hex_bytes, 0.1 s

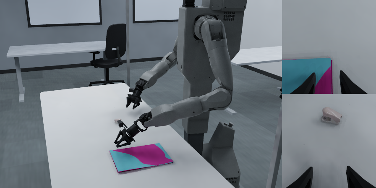R -78 809 1939, -36 52 -77, -91 -1 42, 49. L -133 820 1426, -77 58 -26, -31 0 95, 35. Base. Camera 869, 0 34 94, 100 0 0

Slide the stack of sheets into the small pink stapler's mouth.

80080080080080080071A7F77E08248178047F399D800800800
